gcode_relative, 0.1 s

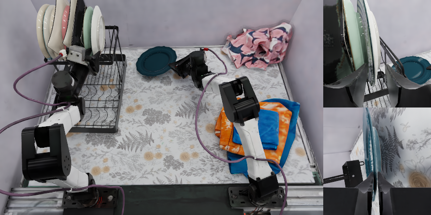R 600 -10 57, 79 48 -39, -20 -40 -90, 5. L 462 283 298, 92 -31 24, -29 -95 -9, 30. Camera -185 18 964, 52 2 -86, 0 -100 -2

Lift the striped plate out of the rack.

T1 G91 G1 X0.3 Y-0.3 Z-1.6 A0.4 B-0.4 C0.1 S0.0
T2 G91 G1 X1.5 Y-0.5 Z0.0 A0.0 B0.0 C0.0 S30.4
